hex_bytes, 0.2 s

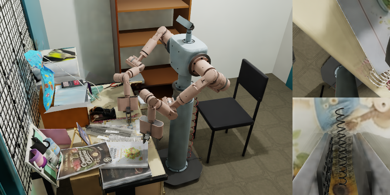R -129 1253 1524, 4 94 -34, -99 0 -11, 16. L 27 1173 1203, -1 100 -2, -86 0 51, 82. Camera 1292, 0 56 83, 100 0 0

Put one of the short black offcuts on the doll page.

7F88007FF7FB80480DB39800800800800800800000
